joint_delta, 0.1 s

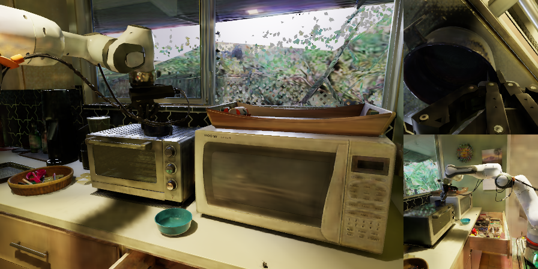R joints -7 27 7 -64 12 107 -60, 761 32 295, 24 24 -94, -82 57 -6, 5. Camera 52 -625 438, 85 49 -19, 50 -87 -1

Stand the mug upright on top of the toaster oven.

R499510504514504503495496
